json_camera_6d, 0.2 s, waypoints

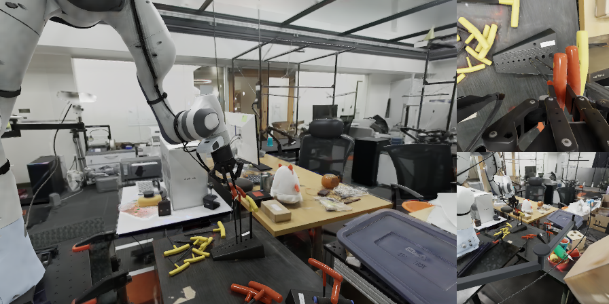R 13 131 828, 27 92 28, 94 -31 11, 17. Camera 570, -2 -98 -20
{"arm": {"position": [0.013, 0.131, 0.828], "rotation": [-0.192, -0.233, 0.953, 0.944, -0.310, 0.114], "gripper": 0.017}}

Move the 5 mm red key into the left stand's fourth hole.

{"arm": {"position": [0.013, 0.134, 0.831], "rotation": [-0.192, -0.232, 0.954, 0.944, -0.311, 0.114], "gripper": 0.000}}
